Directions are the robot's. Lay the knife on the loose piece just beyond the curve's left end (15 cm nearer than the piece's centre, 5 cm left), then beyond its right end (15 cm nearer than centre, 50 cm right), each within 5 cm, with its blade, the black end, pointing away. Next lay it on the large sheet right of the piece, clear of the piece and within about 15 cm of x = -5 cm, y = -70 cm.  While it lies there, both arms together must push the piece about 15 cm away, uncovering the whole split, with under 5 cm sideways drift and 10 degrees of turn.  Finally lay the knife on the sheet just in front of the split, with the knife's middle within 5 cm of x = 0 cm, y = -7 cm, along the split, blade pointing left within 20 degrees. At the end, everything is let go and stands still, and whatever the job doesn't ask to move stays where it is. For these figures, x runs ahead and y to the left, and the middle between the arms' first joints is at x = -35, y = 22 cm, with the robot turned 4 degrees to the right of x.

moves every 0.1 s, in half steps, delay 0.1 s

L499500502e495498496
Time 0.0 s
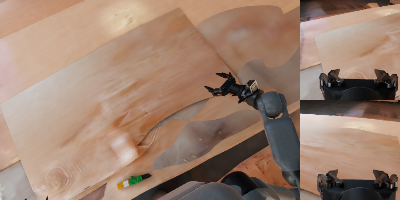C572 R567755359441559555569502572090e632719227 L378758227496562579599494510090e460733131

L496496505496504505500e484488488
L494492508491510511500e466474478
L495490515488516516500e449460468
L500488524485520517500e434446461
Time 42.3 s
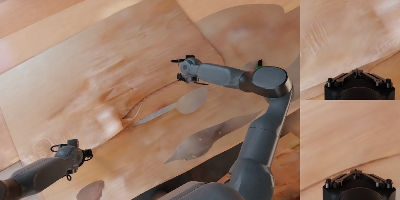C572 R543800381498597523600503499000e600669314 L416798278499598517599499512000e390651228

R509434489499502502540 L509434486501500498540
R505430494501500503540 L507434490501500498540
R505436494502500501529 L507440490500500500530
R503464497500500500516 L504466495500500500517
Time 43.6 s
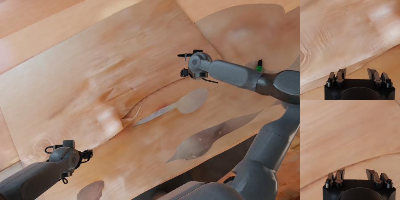C572 R550786381496596527600505496056e613665306 L418783275500598518599498512056e389640220

R719516531522526501500e606522399
R756514513525528498500e612520377
R774508488524528496500e604516361
R778504456520526494500e593510351
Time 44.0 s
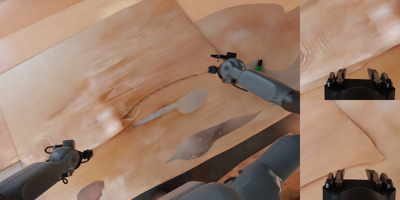C572 R591787388500590543598508483056e631668287 L418783275500598518599498512056e389640220

R761496435519524491500e574504354
R724494425516520490500e555502367
R669492430510514492500e535500395
R601492452507508494500e519498434
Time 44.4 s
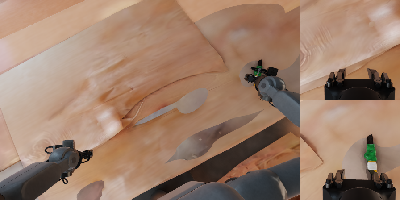C572 R638786378512584553596505471056e644670263 L418783275500598518599498512056e389640220

R546496477e507498470
R510500493
hold
hold
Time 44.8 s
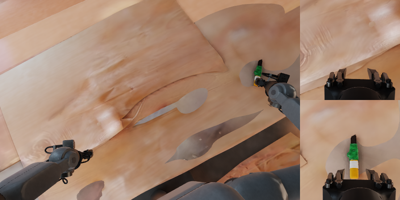C572 R647785374515582555595504468056e646669256 L418783275500598518599498512056e389640220

hold
R503522517
R506542529
R510548531
R504526520
R505522513
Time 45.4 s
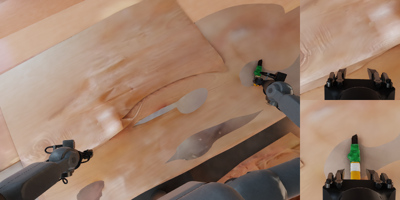C572 R648791378514582555595505469056e644669264 L418783275500598518599498512056e389640220

R505524513
R506528511
R504522511
R503518508
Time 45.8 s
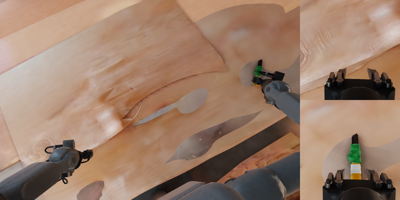C572 R649796381514582555595505469056e642669270 L418783275500598518599498512056e389640220

R504512506
R504512506
R504514506
R504516506
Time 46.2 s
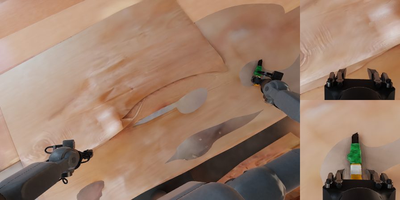C572 R649798382514582555595505469056e640669274 L418783275500598518599498512056e389640220

R503512503
R502506501
hold
hold
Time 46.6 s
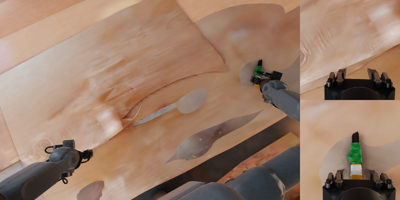C572 R649800383514582555595504469056e639669277 L418783275500598518599498512056e389640220

hold
R502502501498500499460
R502502501500500500460
R502500501500500500465
R501500498500500500484
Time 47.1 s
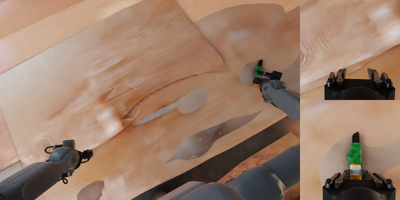C572 R649800383514582555595504469026e638669277 L418783275500598518599498512056e389640220

R501500498500500500485
R501500498500500500485
R501500498500500500485
R500488500
R500476500
R500454504
